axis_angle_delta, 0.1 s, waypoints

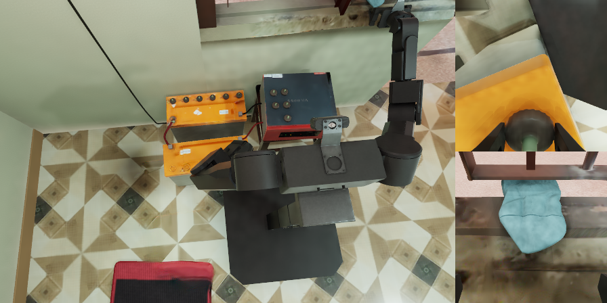R 647 -401 938, 89 0 -47, 0 -100 1, 99. L 218 173 398, 1 -2 -100, -93 36 -1, 35. Camera -165 293 1837, 29 -2 -96, -8 -100 0

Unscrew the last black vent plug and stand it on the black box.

right position: 0.0 0.0 0.0; rotation: 0.06 0.92 0.40 0.4; gripper: 10.0
left position: 0.0 0.0 2.0; rotation: 0.03 -0.01 1.00 9.6; gripper: 3.1
